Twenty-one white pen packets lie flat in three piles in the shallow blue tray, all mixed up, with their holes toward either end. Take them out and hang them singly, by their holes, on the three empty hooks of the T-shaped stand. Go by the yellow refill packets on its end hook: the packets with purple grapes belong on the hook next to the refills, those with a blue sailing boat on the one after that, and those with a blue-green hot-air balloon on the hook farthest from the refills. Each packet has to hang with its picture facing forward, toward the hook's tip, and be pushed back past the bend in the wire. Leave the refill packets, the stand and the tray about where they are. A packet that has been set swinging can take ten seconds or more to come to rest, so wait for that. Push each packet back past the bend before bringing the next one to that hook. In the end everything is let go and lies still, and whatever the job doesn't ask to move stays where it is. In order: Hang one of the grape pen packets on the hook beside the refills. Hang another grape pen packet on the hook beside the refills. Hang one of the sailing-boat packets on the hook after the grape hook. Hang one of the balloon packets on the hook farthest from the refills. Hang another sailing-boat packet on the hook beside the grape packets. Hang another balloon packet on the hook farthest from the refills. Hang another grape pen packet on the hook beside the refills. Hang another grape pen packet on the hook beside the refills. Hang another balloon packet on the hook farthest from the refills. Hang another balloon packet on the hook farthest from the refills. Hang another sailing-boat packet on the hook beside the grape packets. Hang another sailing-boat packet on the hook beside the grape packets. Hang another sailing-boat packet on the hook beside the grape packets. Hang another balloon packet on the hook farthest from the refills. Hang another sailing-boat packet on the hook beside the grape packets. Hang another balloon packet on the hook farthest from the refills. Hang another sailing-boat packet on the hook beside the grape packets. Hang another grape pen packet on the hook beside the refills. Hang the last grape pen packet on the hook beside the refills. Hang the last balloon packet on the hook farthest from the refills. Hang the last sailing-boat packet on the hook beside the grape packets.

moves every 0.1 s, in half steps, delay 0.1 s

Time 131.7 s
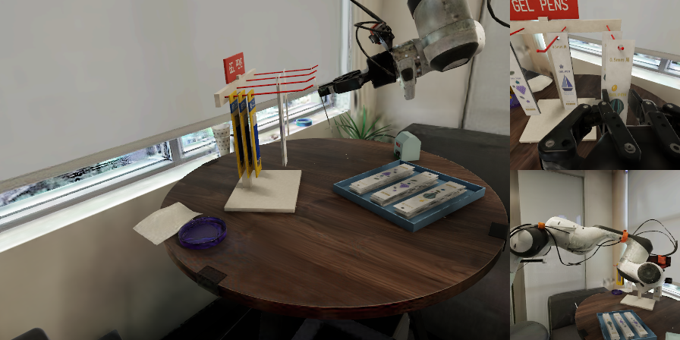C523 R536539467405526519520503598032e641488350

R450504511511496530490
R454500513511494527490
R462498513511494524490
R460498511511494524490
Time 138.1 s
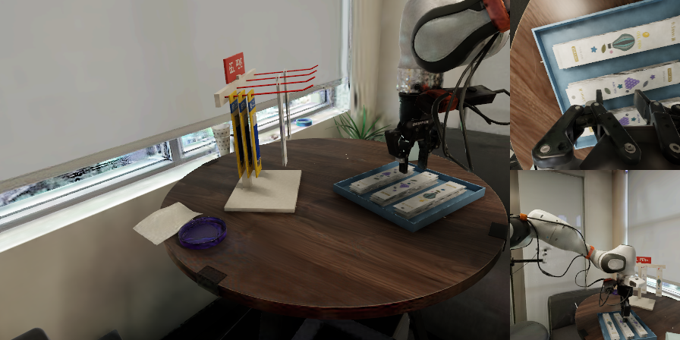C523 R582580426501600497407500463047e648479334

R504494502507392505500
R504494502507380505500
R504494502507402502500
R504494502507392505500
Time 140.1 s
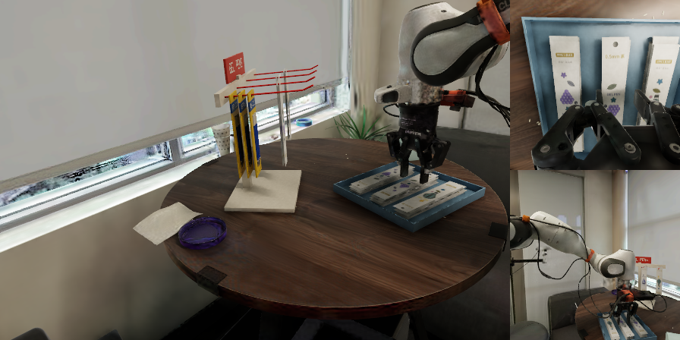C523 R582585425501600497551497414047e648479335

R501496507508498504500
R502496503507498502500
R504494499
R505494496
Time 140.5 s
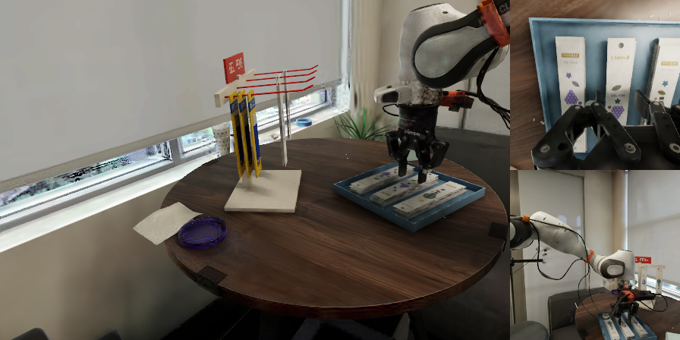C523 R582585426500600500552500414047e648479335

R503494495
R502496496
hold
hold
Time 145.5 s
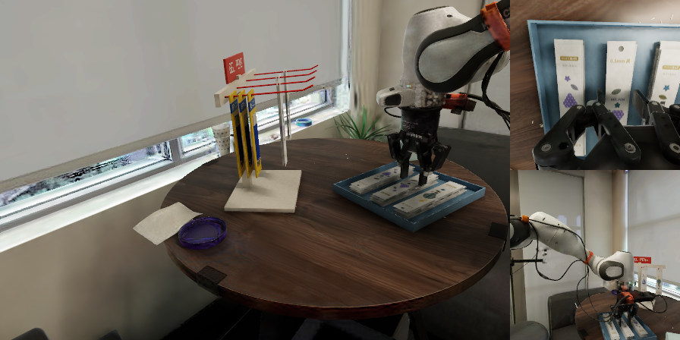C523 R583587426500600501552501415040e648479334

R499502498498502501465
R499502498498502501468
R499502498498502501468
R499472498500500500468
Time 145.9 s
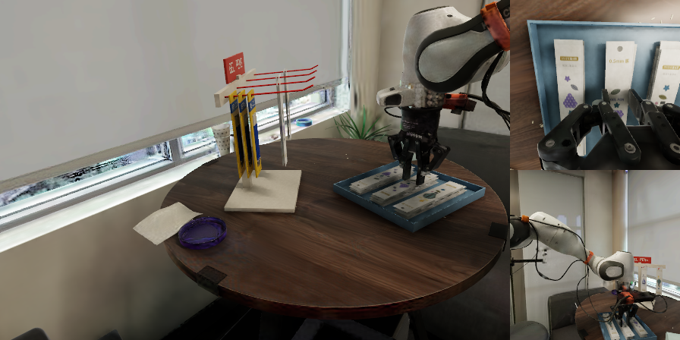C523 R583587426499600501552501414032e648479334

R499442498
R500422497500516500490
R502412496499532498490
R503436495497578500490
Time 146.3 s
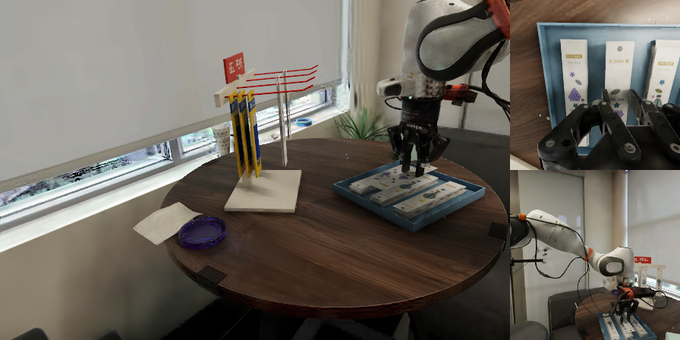C523 R582580427498600501549502413032e649478333

R503464495496612498490
R502488493496596498490
R502500493495610497490
R501502494496622498490
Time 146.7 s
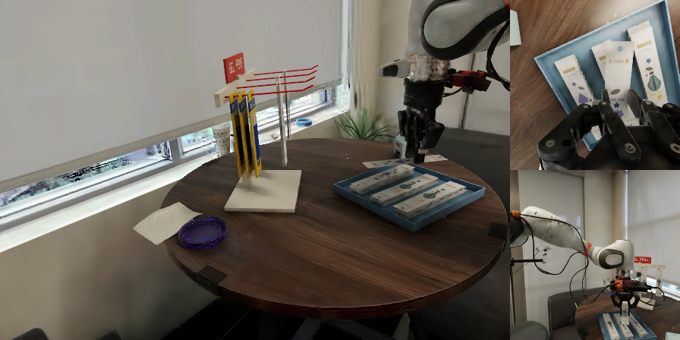C523 R583574427498600501507502400032e651477331

R501502494496600498490
R501502494496612498490
R499502493496622498490
R499502493498602497490
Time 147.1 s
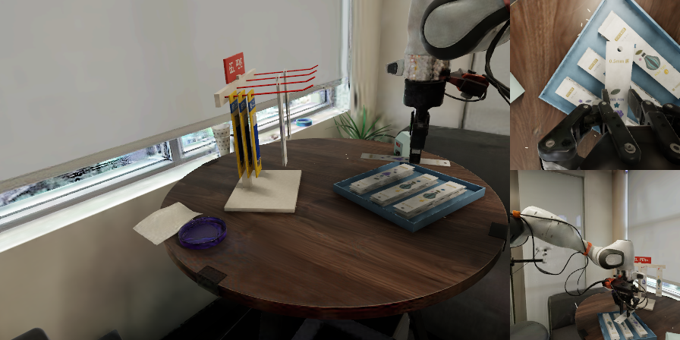C523 R583574427498600501454500411032e651477331

R498502494498612497490
R501502494498624497490
R502502496498602497490
R502502496498612497490
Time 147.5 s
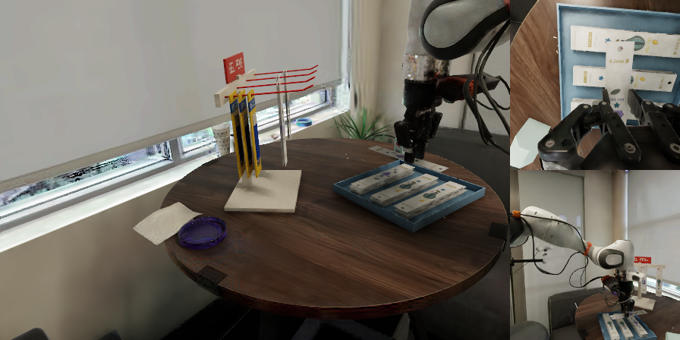C523 R582574427498600501413498450032e651477331

R502502496498622497490
R502502496498600497490
R501502494498612497490
R503502495498622497490
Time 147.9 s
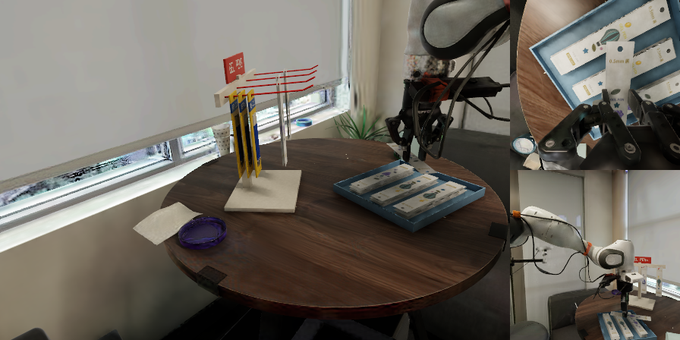C523 R582574427498600500400498502032e651477331

R503502495498602497490
R502502493498612497490
R502502493498622497490
R502502493498600497490
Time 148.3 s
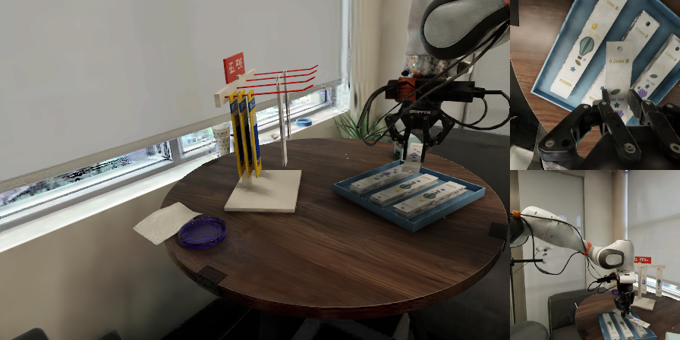C523 R582574427497600500416498554032e651477331

R494476492492572509490
R487452490489550524490
R473432485487542536490
R465422485488536543490
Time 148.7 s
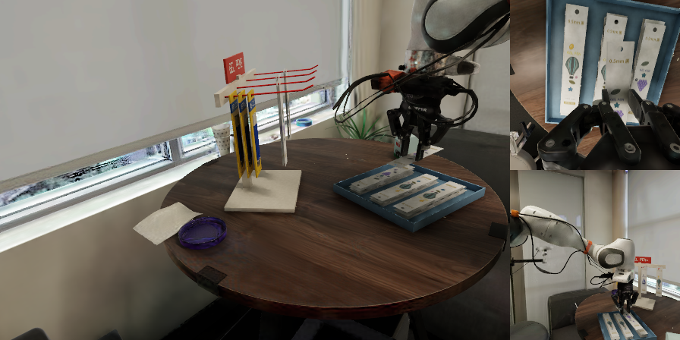C523 R580571427490599498442496581032e652477330

R455424482486534544490
R449432481488534546490
R445442482488534543490
R444450481488534543490
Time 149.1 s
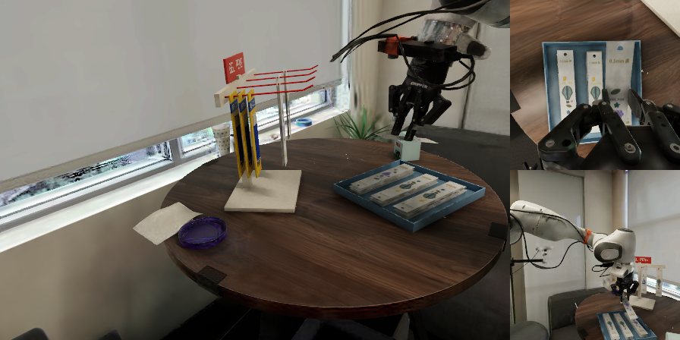C523 R572558425465594495457489589032e657476327

R443456479486534544490
R441458478486534544490
R439460477486534544490
R435462475486534544490
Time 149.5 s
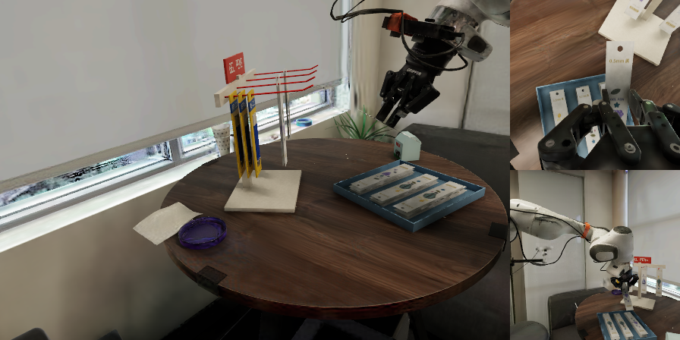C523 R562549424442582496474486596032e659475324

R432464475486532544490
R430468476488530543490
R434474478488528540490
R439482482490526536490
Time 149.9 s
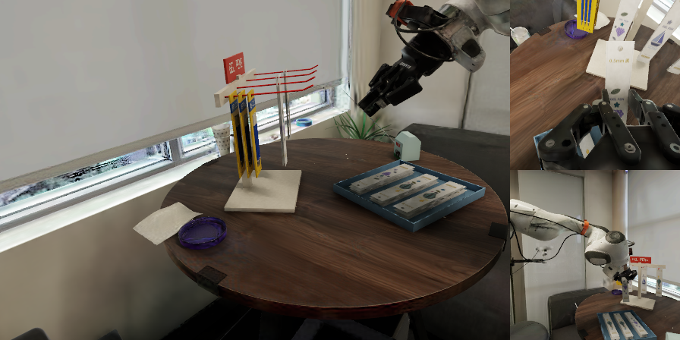C523 R551541423424565502493489599032e661474322

R451488483492522529490
R458494485493520526490
R467498488493518523490
R471502490493516521490
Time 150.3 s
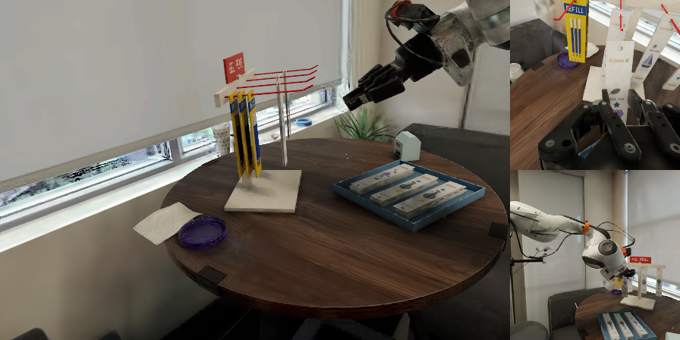C523 R542537422414550508505493600032e660474321

R477506490492514516490
R483510491496510511490
R481512492495510509490
R479514493494510512490
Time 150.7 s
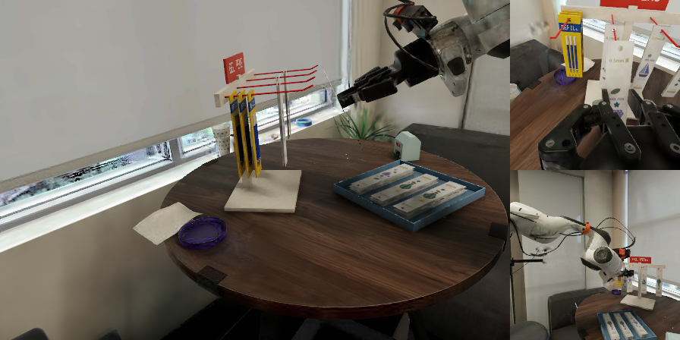C523 R539536422409541513512497599032e660474321

R478514495494510512490
R479518496496510511490
R485518494497506505490
R489518493
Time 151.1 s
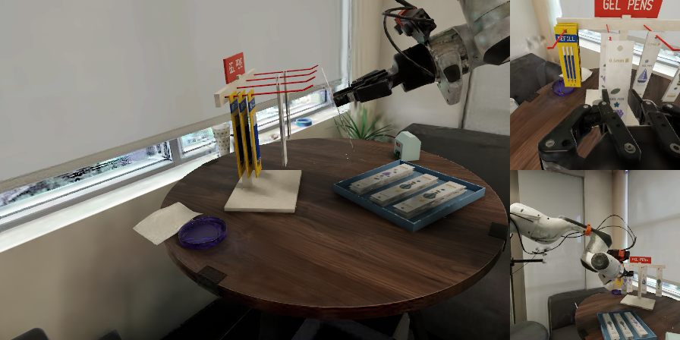C523 R537535422407533516517500599032e659474321

R494516492
R494516492
R494516492
R494514492
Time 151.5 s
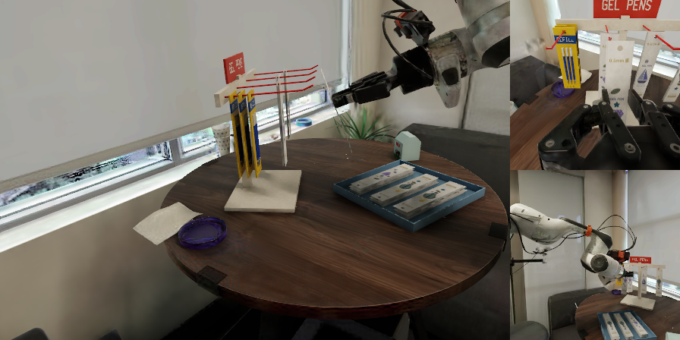C523 R537536422407532517518500598032e659475322

R495510494
R498506497
hold
hold
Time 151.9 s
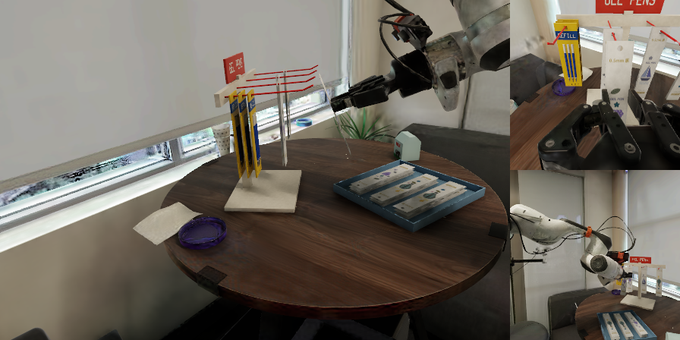C523 R536537421407534517518500598032e658475322

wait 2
R495498504
R489496506
R488496507
R488496507
R488494507
R488494507
R488494507
R489494509
R492496506
R494498505
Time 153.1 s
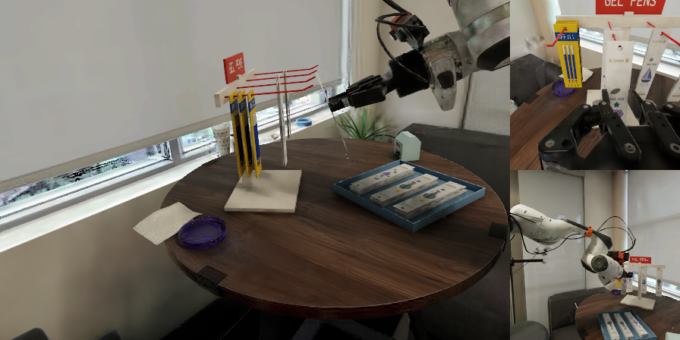C523 R534537422407534517518500598032e657475322

hold
hold
hold
hold
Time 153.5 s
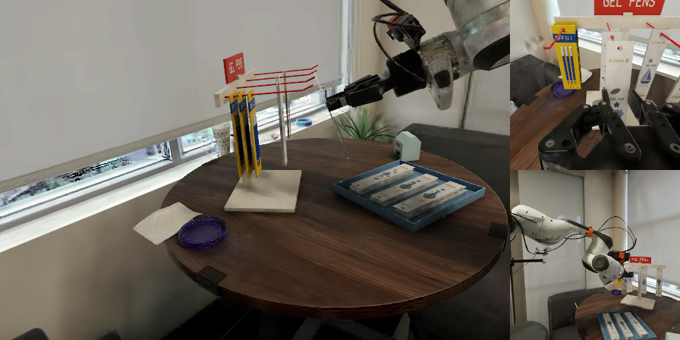C523 R533537422407534517518501598032e656475323

hold
R499500498
hold
R497500500
R496502501
R494502502
R491504502
R490504503
R488504504
R491504505
R494502505
R497502502
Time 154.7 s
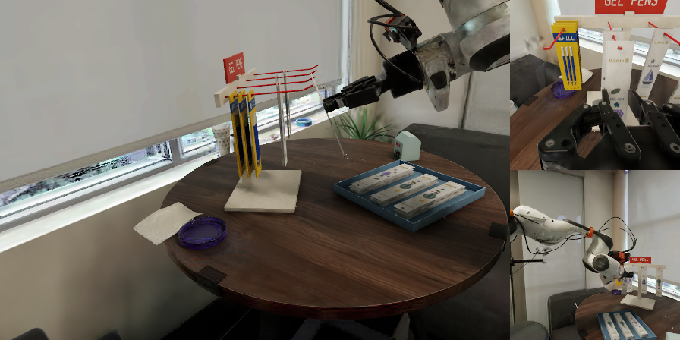C523 R532537422407534517518501598032e656475323

hold
hold
hold
R491504502501500502490
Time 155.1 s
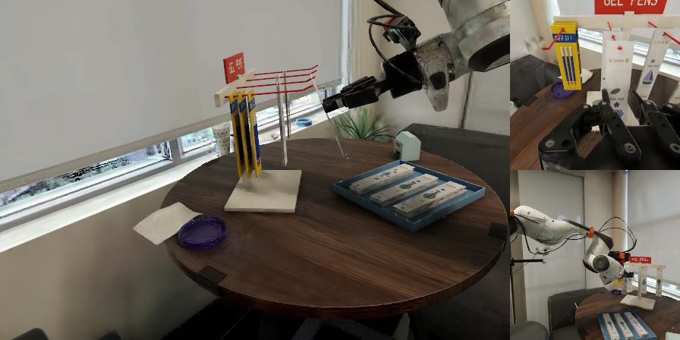C523 R532537422407534517518501598032e655475324

R485506504501500504490
R472510507504500515490
R463514509507500522490
R450514511510498533490
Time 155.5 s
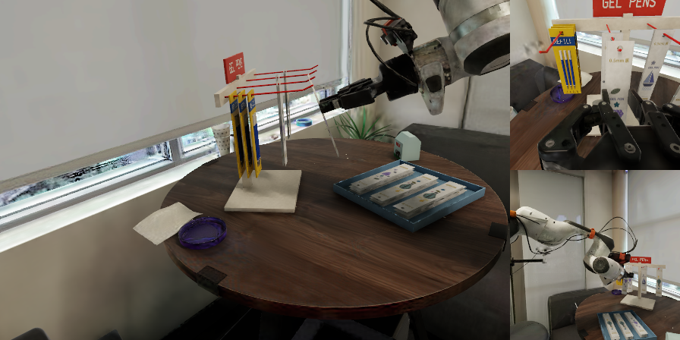C523 R529538423406529519520503598032e653476325

R443510512513496538490
R454504513512496531490
R460500517512496528490
R467498516510496525490
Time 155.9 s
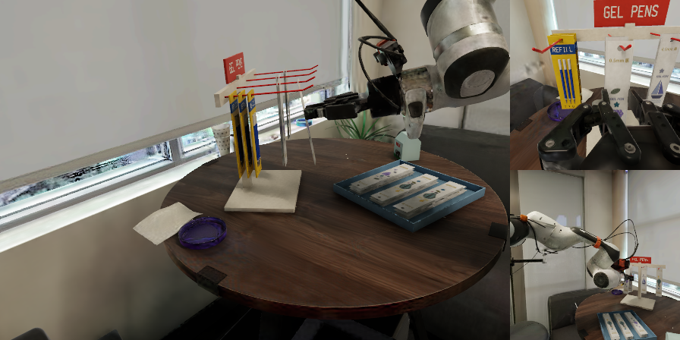C523 R521540423403513520520503598032e647478329

R470498514510496525490
R474498513510498523490
R486496511508498517490
R489496511507498509490
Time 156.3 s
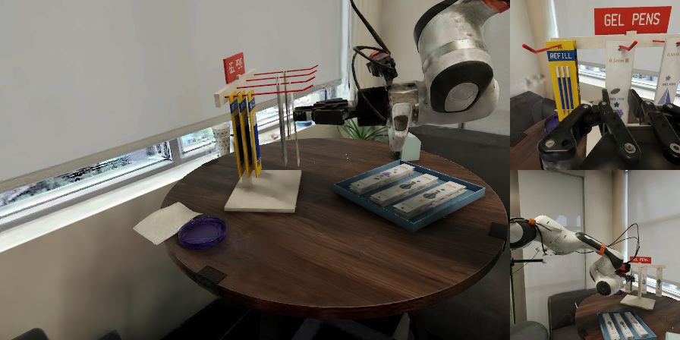C523 R516540424402503520520503598032e644479332

R490496510507498505490
R489496509507498505490
R485496507505498503490
R484496505505498503490
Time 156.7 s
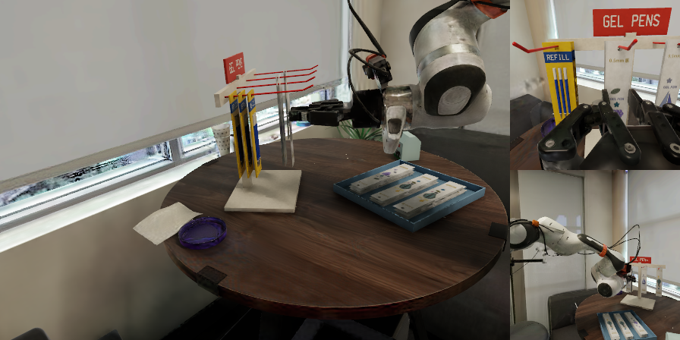C523 R514541426402502520520502598032e642480334

R490496503505496503490
R494496502505498503490
R498496501
R500496500
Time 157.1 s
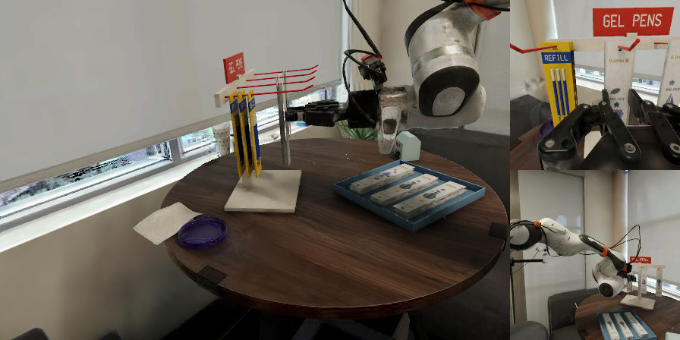C523 R512541426402501519519502598032e640481335

R502496499
R502496499
R502496499
R502496499
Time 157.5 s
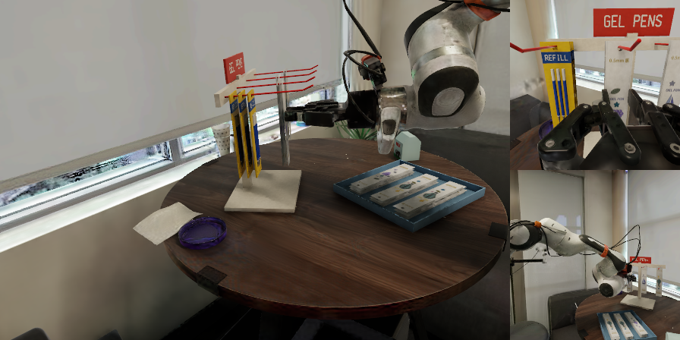C523 R512541426402501519519501598032e640481335

R503496500
R504498502
R507498502
R507500502
